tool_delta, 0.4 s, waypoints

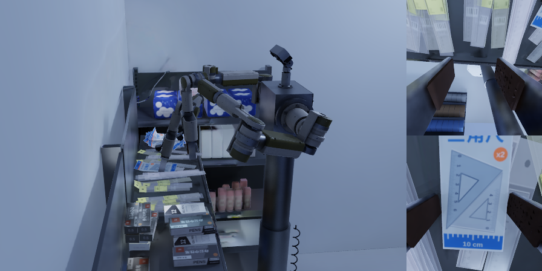R -185 775 1721, -27 96 6, 6 -4 100, 81. L -48 640 1535, 6 100 3, -19 -2 98, 50. Camera 793, 0 34 94, 100 0 0

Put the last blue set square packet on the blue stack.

R494508479501500500494 L499502503500500501499
